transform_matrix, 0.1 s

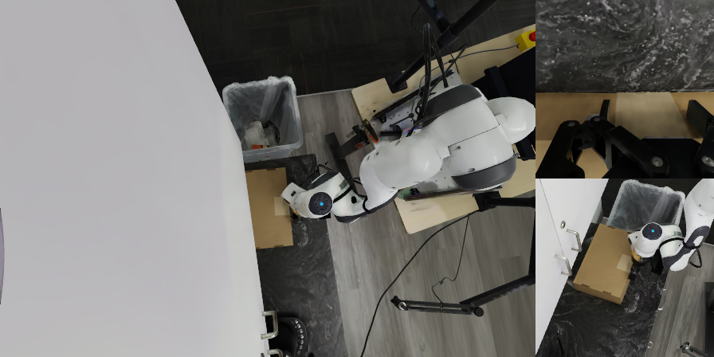R 560 35 253, 17 -3 -99, 27 96 1, 88. Camera 647 -19 1367, -3 -8 -100, -94 35 0
matrix: -0.949 0.267 0.166 0.560 0.265 0.964 -0.034 0.035 -0.169 0.012 -0.986 0.253; gripper: 0.088

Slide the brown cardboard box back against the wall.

matrix: -0.953 0.244 0.181 0.598 0.240 0.970 -0.045 0.026 -0.186 0.001 -0.982 0.243; gripper: 0.087
